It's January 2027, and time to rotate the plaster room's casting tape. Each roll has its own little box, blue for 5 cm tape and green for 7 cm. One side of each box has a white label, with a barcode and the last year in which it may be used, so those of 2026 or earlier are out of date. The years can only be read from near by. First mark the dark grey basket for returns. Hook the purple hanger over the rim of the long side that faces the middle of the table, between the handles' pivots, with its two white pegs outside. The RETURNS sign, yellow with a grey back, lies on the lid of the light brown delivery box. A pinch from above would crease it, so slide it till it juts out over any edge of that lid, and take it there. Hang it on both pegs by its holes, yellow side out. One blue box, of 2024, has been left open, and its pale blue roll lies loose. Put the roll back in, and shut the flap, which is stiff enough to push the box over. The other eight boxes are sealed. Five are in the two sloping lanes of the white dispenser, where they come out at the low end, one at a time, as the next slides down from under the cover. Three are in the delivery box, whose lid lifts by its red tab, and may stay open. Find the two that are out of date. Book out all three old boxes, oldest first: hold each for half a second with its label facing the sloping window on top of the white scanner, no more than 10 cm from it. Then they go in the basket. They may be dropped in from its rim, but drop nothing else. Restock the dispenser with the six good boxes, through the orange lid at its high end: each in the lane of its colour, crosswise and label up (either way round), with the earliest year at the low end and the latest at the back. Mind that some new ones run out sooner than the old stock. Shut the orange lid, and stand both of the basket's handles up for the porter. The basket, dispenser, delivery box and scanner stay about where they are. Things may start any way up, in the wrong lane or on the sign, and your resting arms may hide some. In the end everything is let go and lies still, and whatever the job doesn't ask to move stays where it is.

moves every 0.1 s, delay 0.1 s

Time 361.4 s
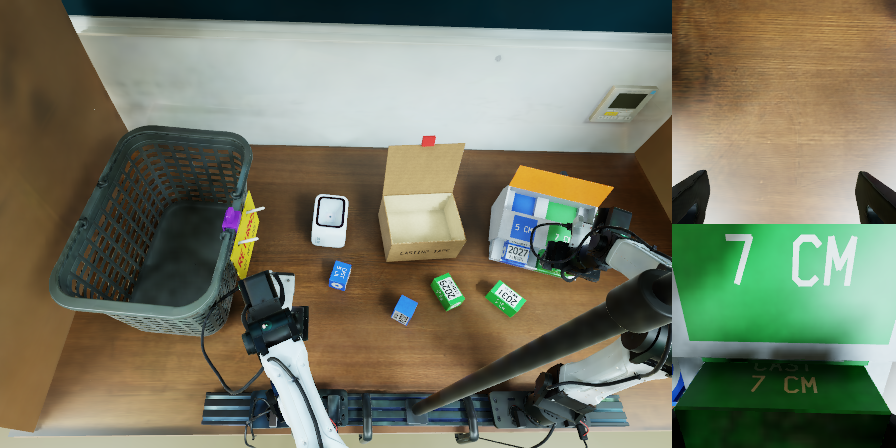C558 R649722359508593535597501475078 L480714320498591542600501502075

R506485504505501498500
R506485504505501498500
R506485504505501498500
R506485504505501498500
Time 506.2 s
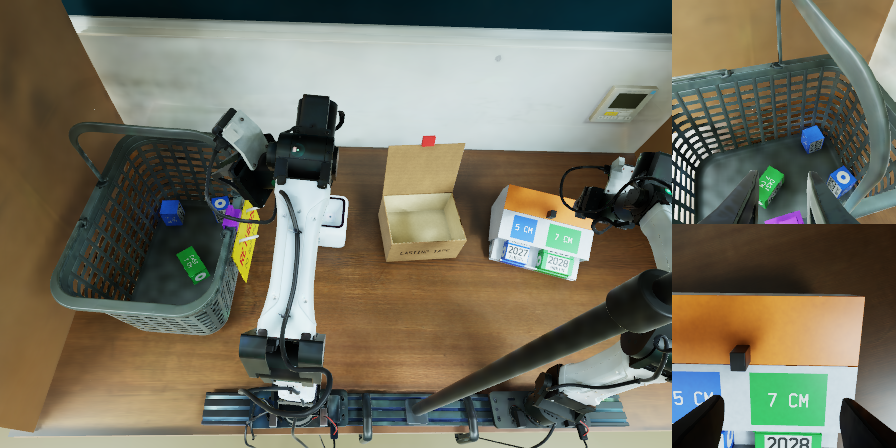C558 R654686378514582555597500474060 L458632353415543531533498594025

L487512465497499487510
L484517459494498486505
L489516467494500488500
L491520469493501488511
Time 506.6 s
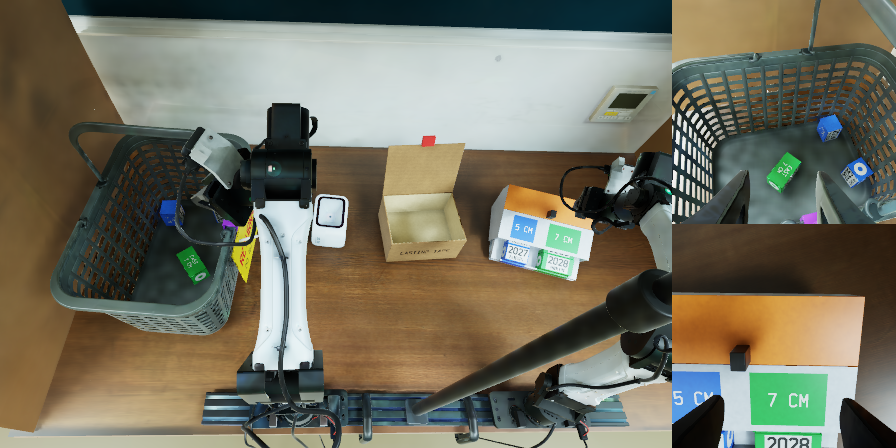C558 R654686378514582555597500474060 L452632343419552527528494596034

L490525466492500487511
L489527461491500486506
L494522469493501488500
L496524470493501488500
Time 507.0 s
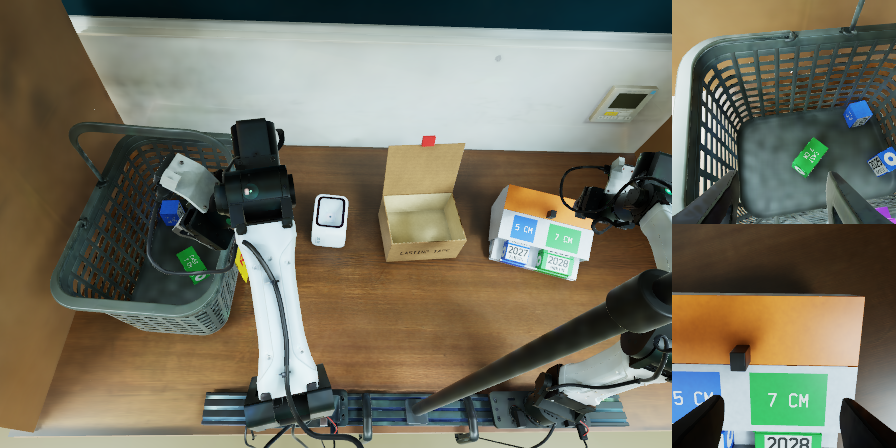C558 R654686378514582555597500474060 L446637332423561520522496597045

L494529468493500487500
L492532464493499485500
L497525473496501488500
L499524478497501489500
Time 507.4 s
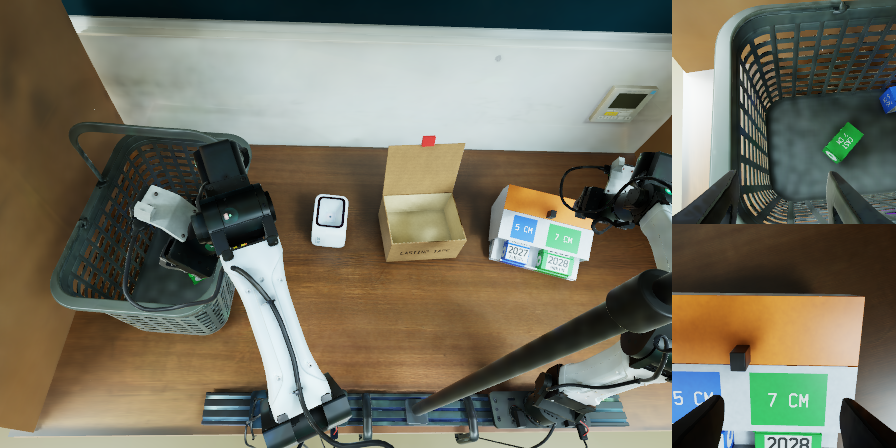C558 R654686378514582555597500474060 L442643321429569511516500599045

L499526480498500489500
L498526480498499490500
L499523484499500491500
L501519487500501492500
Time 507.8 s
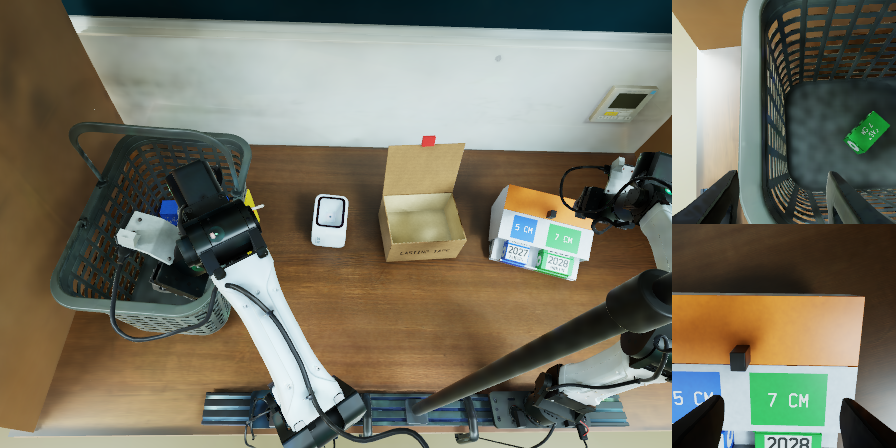C558 R654686378514582555597500474060 L439648315434575507511501599045

L502517490500501493500
L502516492500501494500
L502515493500500495500
L502515493500500496500
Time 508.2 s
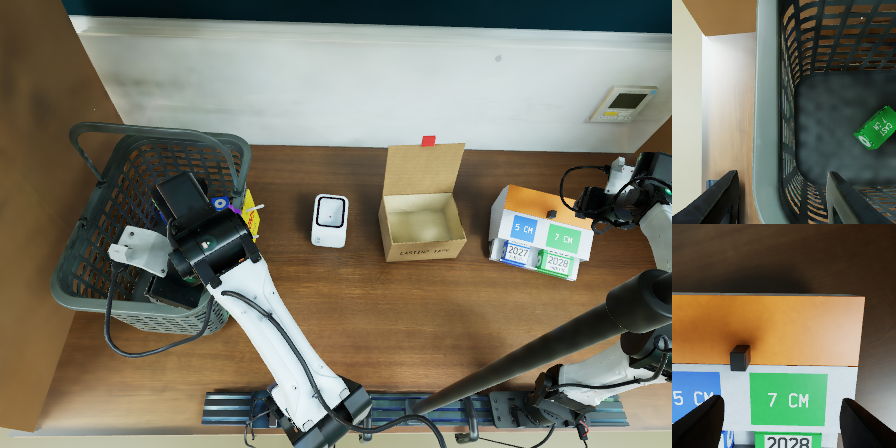C558 R654686378514582555597500474060 L438652311438578504508501600045

L503514493501500496500
L503513492501500496500
L503512493501500496500
L503510496500501497500
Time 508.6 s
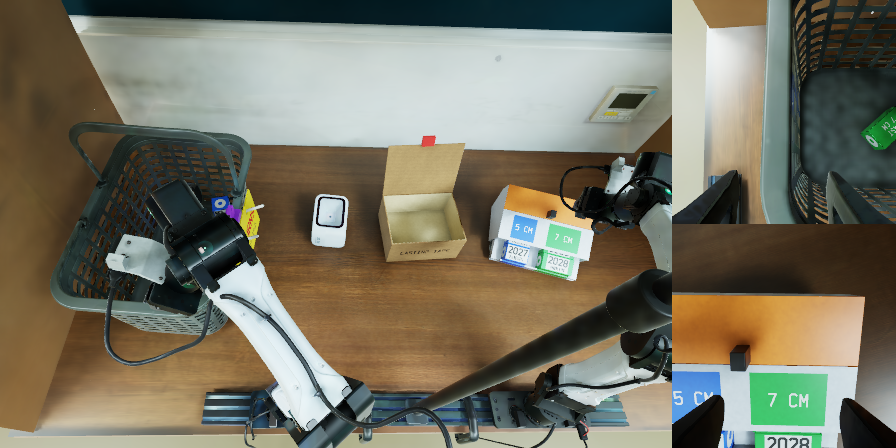C558 R654686378514582555597500474060 L437654309439579502506501600045

L504509498500501497500
L504508498501502497500
L504508498501502497500
L504508498501502497500
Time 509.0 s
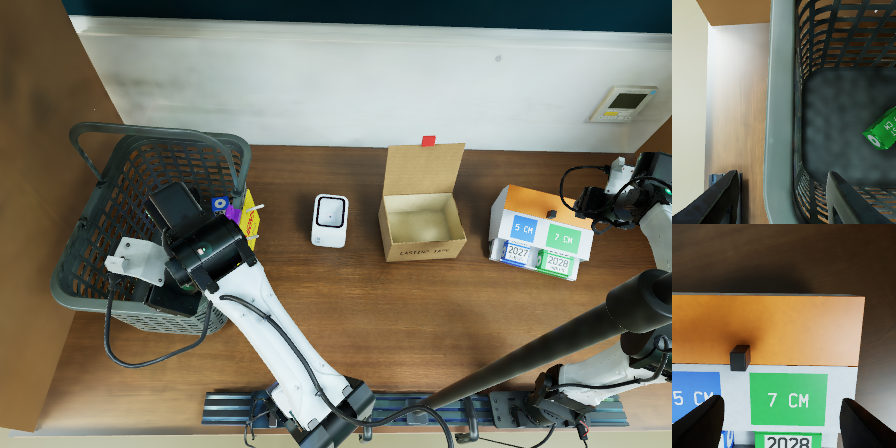C558 R654686378514582555597500474060 L437655309440580502505501600045

L504507498
L503505499
L502503500
hold
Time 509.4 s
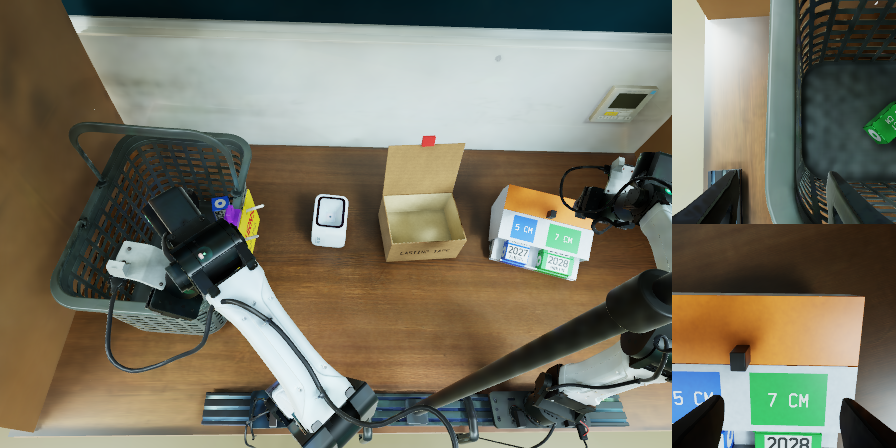C558 R654686378514582555597500474060 L438657308442581503506501600045

hold
hold
hold
hold
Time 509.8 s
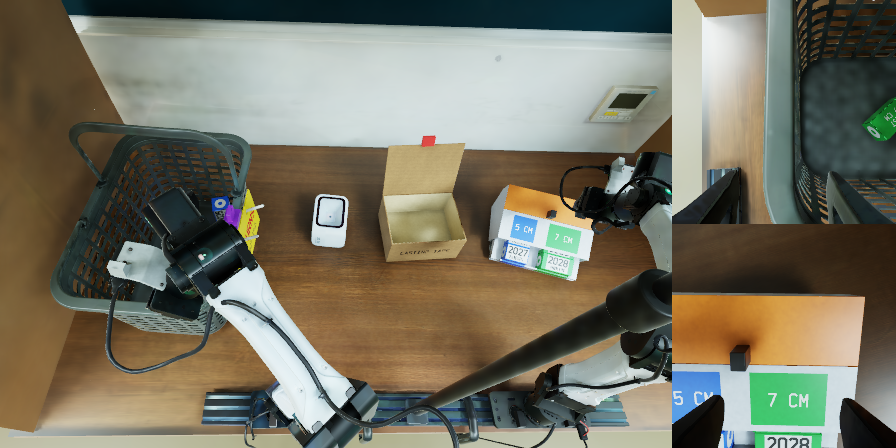C558 R654686378514582555597500474060 L438657308442581504507500600045

L498507499
L496515500
L495520499
L495522499
L496522499
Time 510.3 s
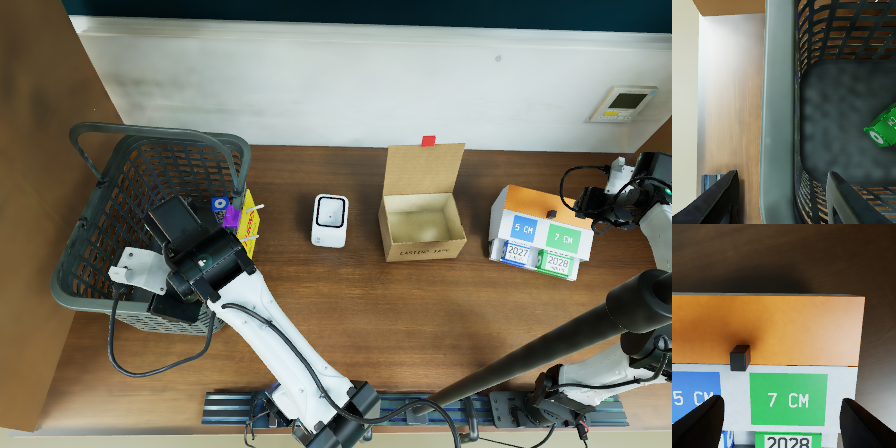C558 R654686378514582555597500474060 L436662308441581504506500600045

L497522500
L498515500
L500507499
hold
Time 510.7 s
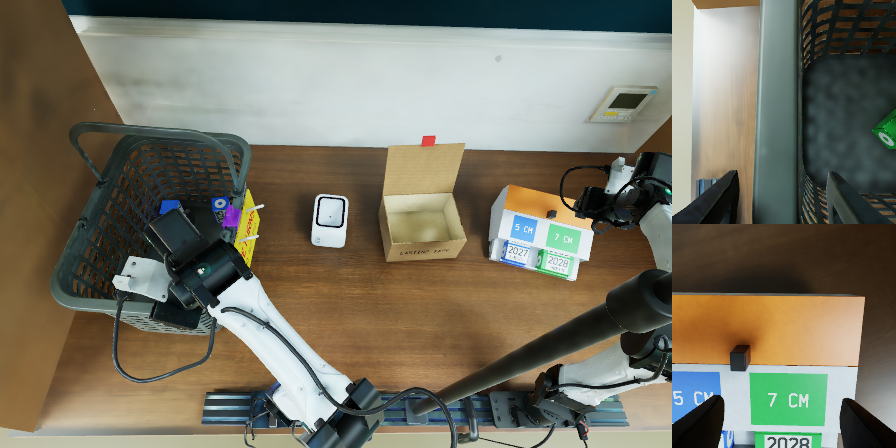C558 R654686378514582555597500474060 L435668308442581503506500600045

hold
L500500500500500500474
L500500501499500500474
L500500501499500500487
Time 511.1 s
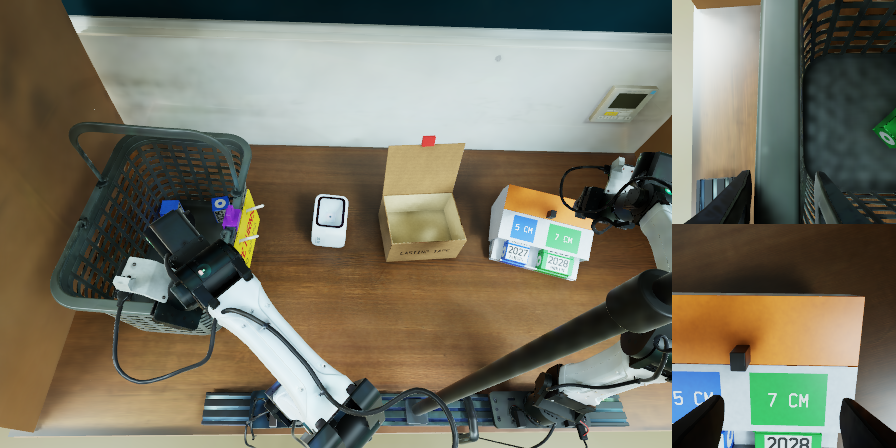C558 R654686378514582555597500474060 L435668308442581503506500600028

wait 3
L500493501500499500507
L500487501
L500480502
L500474504501501502500
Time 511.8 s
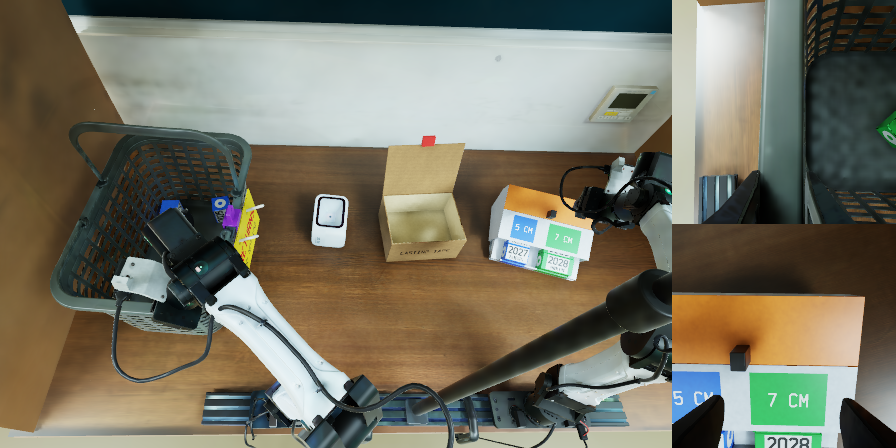C558 R654686378514582555597500474060 L435668308443582501505502600023

L500470505502501503500
L500469507503502503500
L500470508503501503500
L501471509503501503500
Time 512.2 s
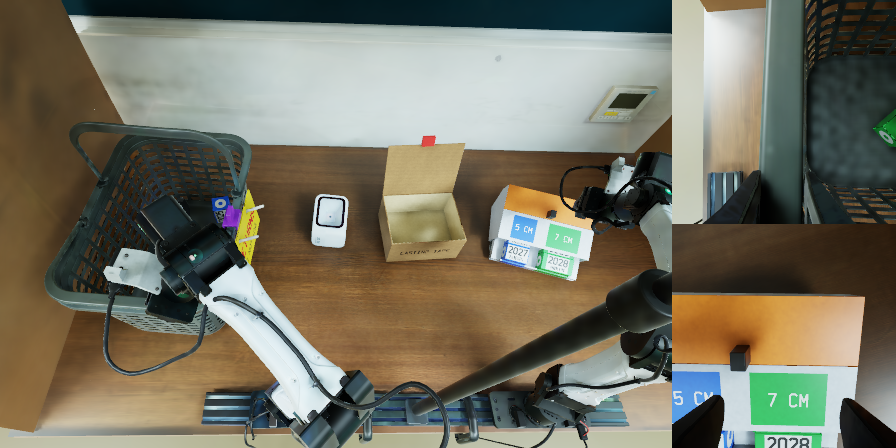C558 R654686378514582555597500474060 L435662308444583500505503600022

L500477508503501503500
L500484507503501503500
L500489506503501502500
L500491505503501502500
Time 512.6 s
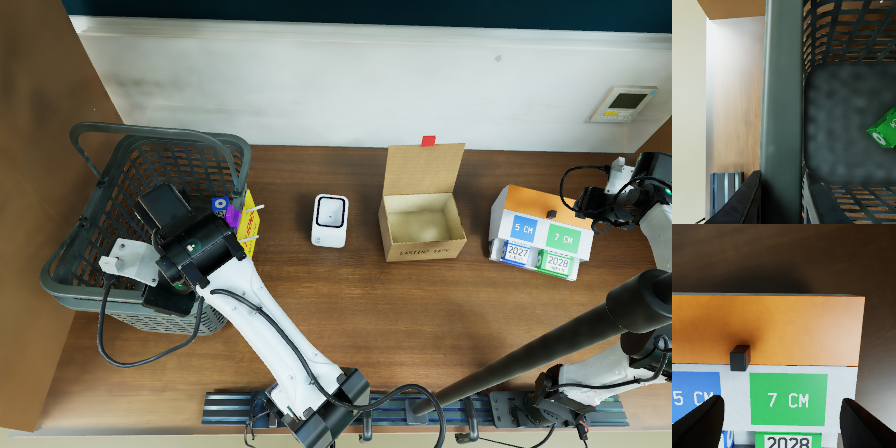C558 R654686378514582555597500474060 L435658309443582500505503600022

L500492505503501502500
L500492505503501502500
L501493504
L501495504
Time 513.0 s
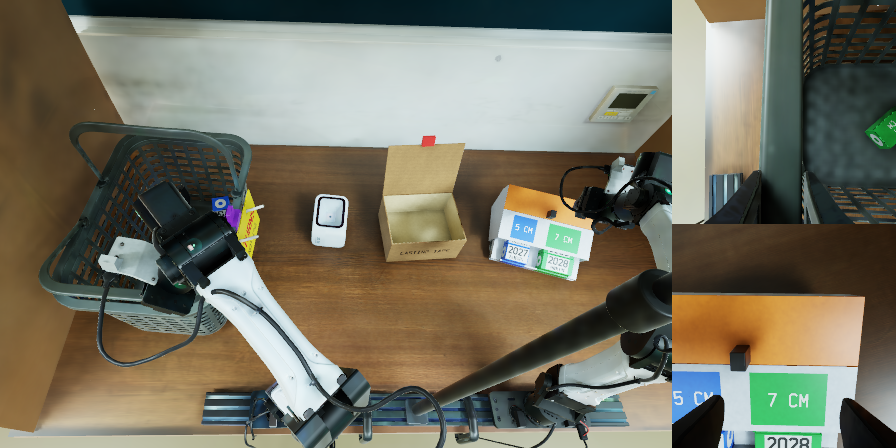C558 R654686378514582555597500474060 L435656309442581501506502600022

L501498503
L501500502
hold
hold
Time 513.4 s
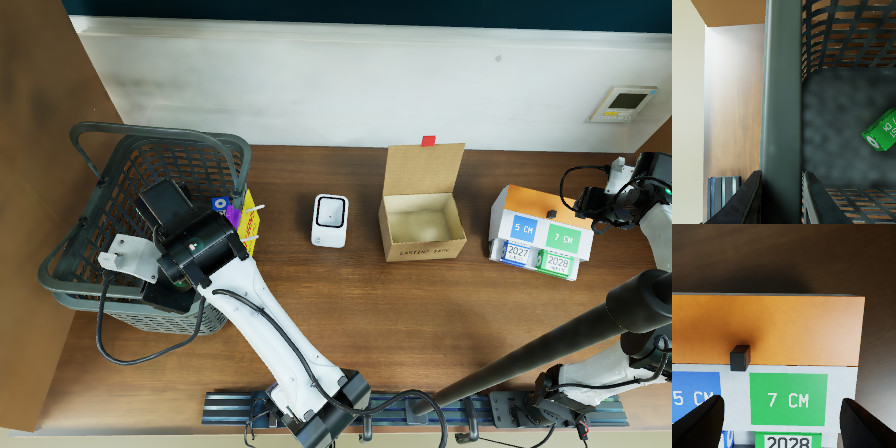C558 R654686378514582555597500474060 L435655310441581502506502600022

L500500501500500499514
L500500501500500499514
L499501500500500500507
L499501497
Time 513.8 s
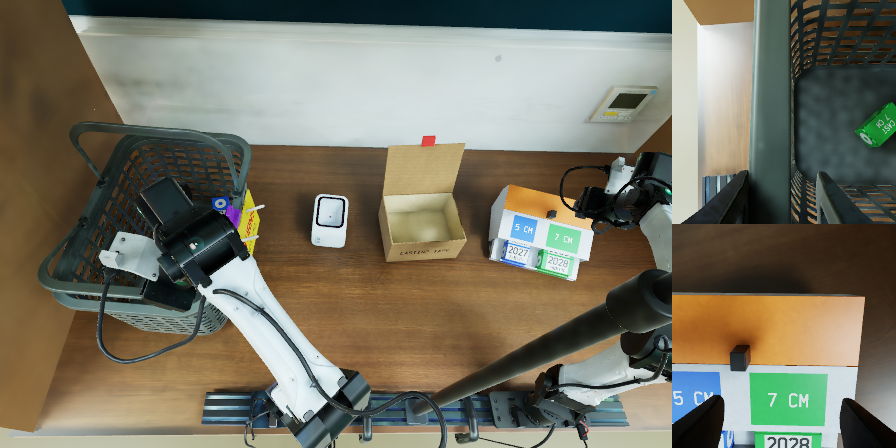C558 R654686378514582555597500474060 L436655311442581504507500600034

L499502497
L499502496
L498503497506498499500
L497503497514498499500
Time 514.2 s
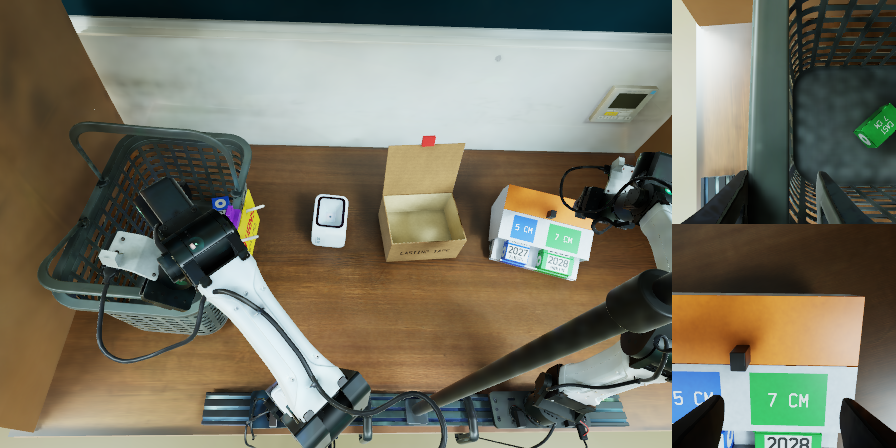C558 R654686378514582555597500474060 L436655311441581505508500600034

L499505498521500498500
L503507500523502497500
L506508503523505496500
L506509507523506496500
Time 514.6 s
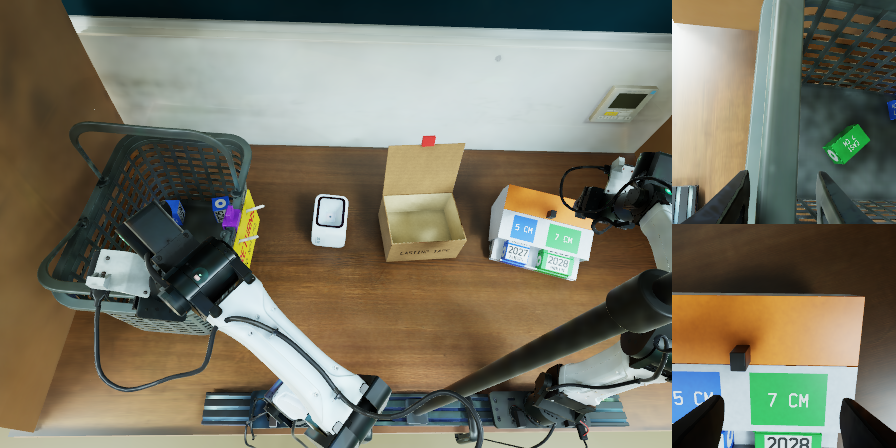C558 R654686378514582555597500474060 L433654310439576520502476597034

L506509508524507496500
L507509509524507496500
L507508510525508496500
L507506511525508497500
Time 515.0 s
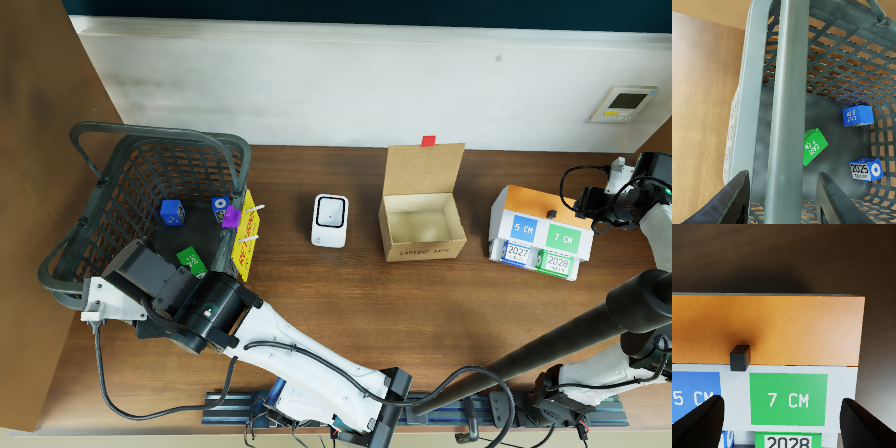C558 R654686378514582555597500474060 L432656309439571536501455589034

L508502513522507497500
L509497515520507497500
L508486519514505497500
L508479521509504497500
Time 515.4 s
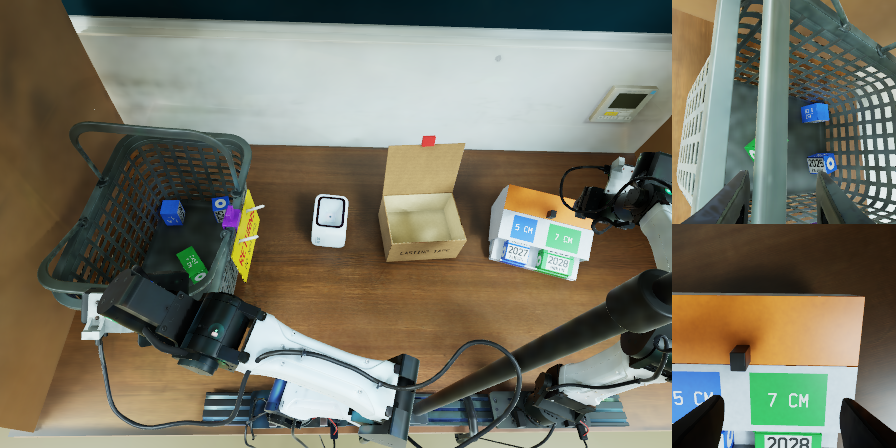C558 R654686378514582555597500474060 L432655312441560554504435576034

L506468524505502499500
L505461527503501501500
L502465528500499501500
L500469527499496501500
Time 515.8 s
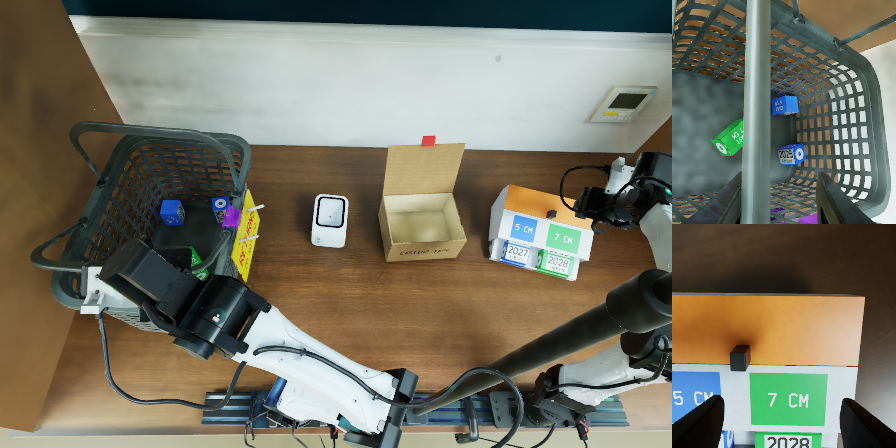C558 R654686378514582555597500474060 L434647319444557559507431573034

L498473527498494501500
L497475527497493501500
L496479528497493501500
L495481530497493502500
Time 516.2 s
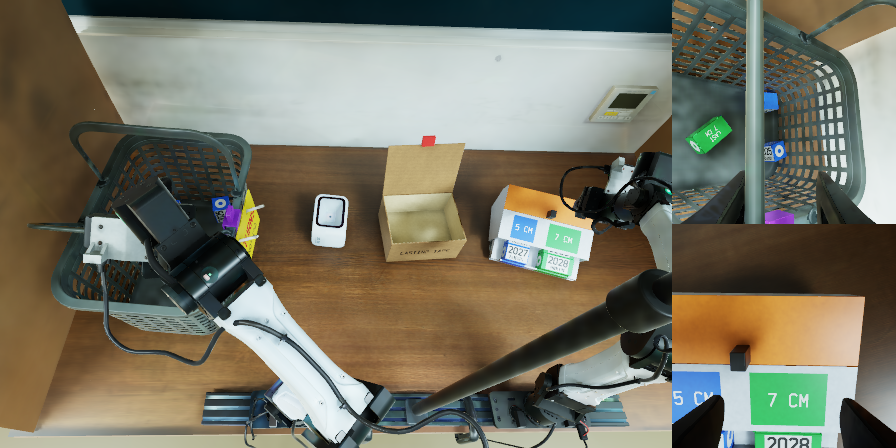C558 R654686378514582555597500474060 L436637330444559559508433574034

L495487532497493502500
L496488532498493503500
L496491530498493503500
L495494528497493503500
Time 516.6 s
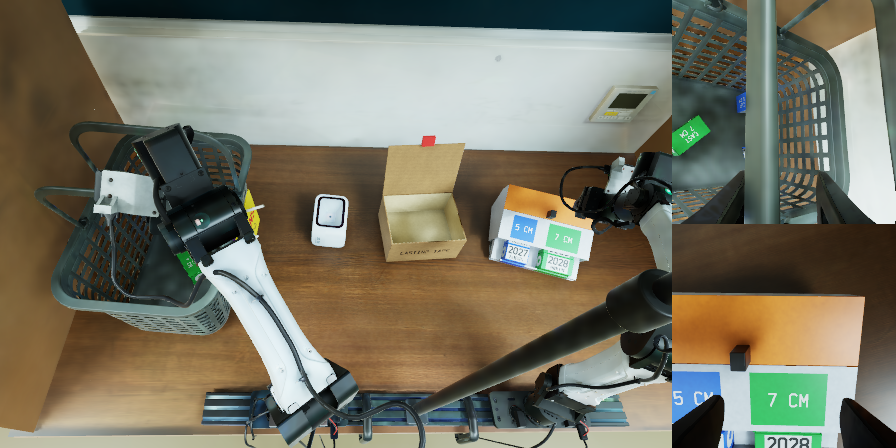C558 R654686378514582555597500474060 L437633346444560556508436576034

L495496515498494502500
L495496504499495502500
L496495496500496502500
L498495496500497502500
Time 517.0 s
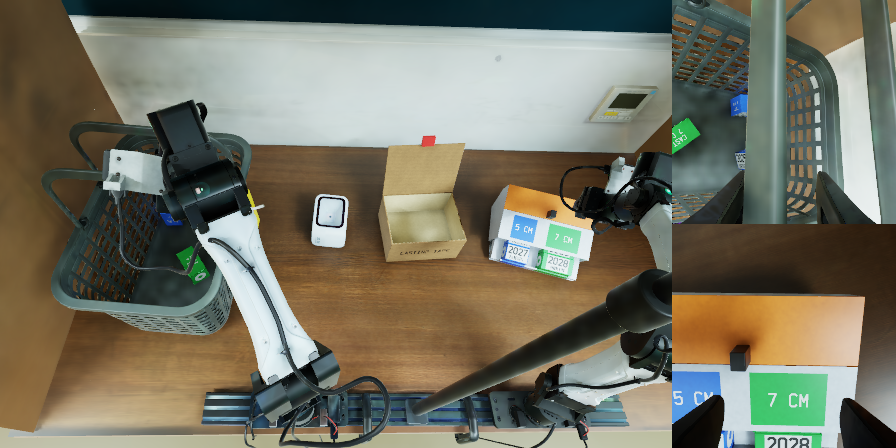C558 R654686378514582555597500474060 L436633352442561553506438578034

L499497497500498502509
L499496498500498502509
L499497498500499501505
L499497498
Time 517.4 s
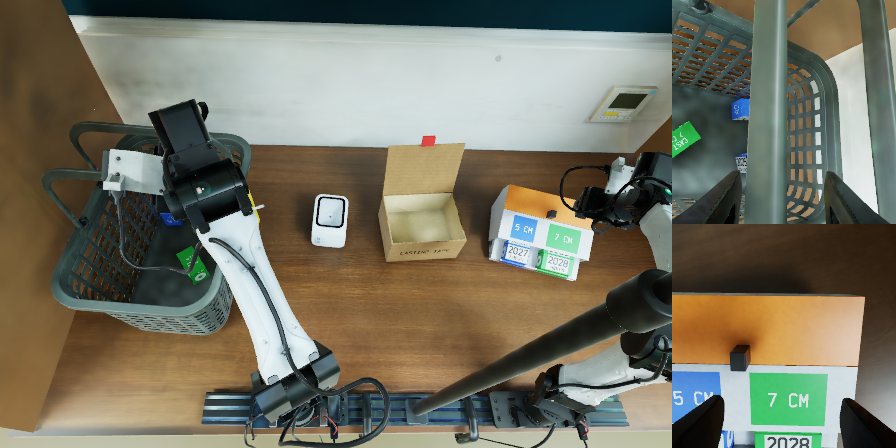C558 R654686378514582555597500474060 L436632352440560552505438578043

hold
hold
L508492492
L517484486
